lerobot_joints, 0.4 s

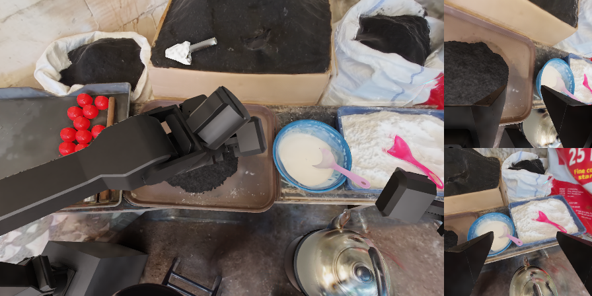R joints 1 70 73 -44 -1 0, 353 -302 271, 75 3 -66, 3 -100 -1, 86. L joints -42 104 91 -43 -11 -64, 369 20 170, 53 -23 -82, 30 -85 43, 49. Camera 176 -31 628, 36 11 -92, 29 -96 0
{"right_j1.pos": 0.6, "right_j2.pos": 70.1, "right_j3.pos": 73.3, "right_j4.pos": -44.3, "right_j5.pos": -1.0, "right_j6.pos": -0.3, "right_grip.pos": 100, "left_j1.pos": -42.1, "left_j2.pos": 104.5, "left_j3.pos": 91.4, "left_j4.pos": -43.4, "left_j5.pos": -10.9, "left_j6.pos": -63.7, "left_grip.pos": 57}

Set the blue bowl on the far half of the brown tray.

{"right_j1.pos": 0.6, "right_j2.pos": 70.1, "right_j3.pos": 73.3, "right_j4.pos": -44.3, "right_j5.pos": -1.0, "right_j6.pos": -0.3, "right_grip.pos": 100, "left_j1.pos": -48.4, "left_j2.pos": 120.2, "left_j3.pos": 103.4, "left_j4.pos": -40.2, "left_j5.pos": -11.7, "left_j6.pos": -72.6, "left_grip.pos": 51}
